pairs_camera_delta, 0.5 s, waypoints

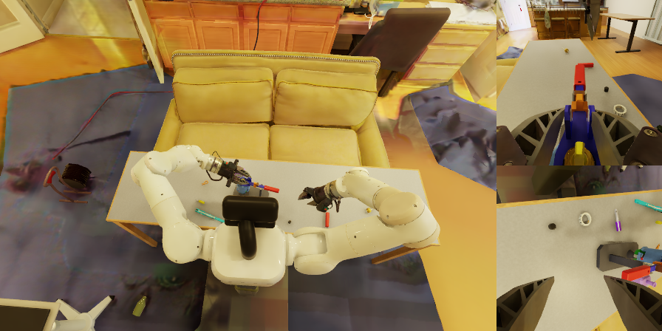R 265 160 1176, -49 35 80, -84 -44 -32, 51. L -1 75 1249, 89 41 20, -28 84 -46, 26. Camera 1500, 0 -49 -87

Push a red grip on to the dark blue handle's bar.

R: rotation rx=-0.1 ry=+0.0 rz=+0.1 grip=+1 | L: position x=+1 y=+1 z=+2 rotation rx=+0.0 ry=+0.0 rz=+0.2 grip=-26
